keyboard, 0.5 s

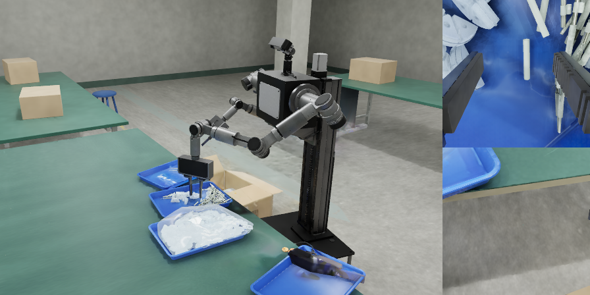R -119 753 2175, -73 64 -25, -34 -2 94, 92. L -116 817 1620, -1 100 0, 89 1 -46, 44. Camera 864, 0 34 94, 100 0 0

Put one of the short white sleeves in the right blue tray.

L> f10 s9 q2 x33
